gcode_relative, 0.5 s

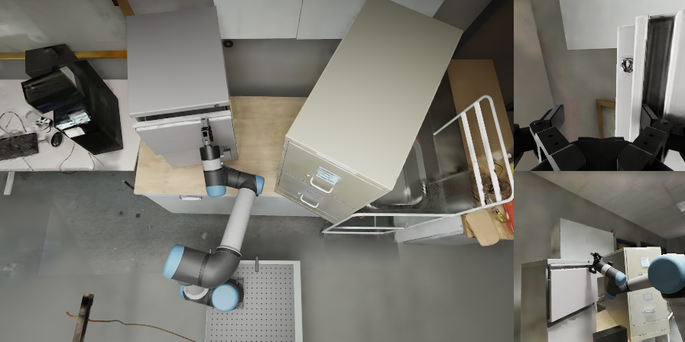R 661 54 675, 87 13 48, 48 7 -87, 85. Camera 120 -141 1720, 30 0 -95, 0 -100 0

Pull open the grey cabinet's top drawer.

G91 G1 X-28.4 Y-3.9 Z0.9 A0.0 B0.0 C0.0 S85.0
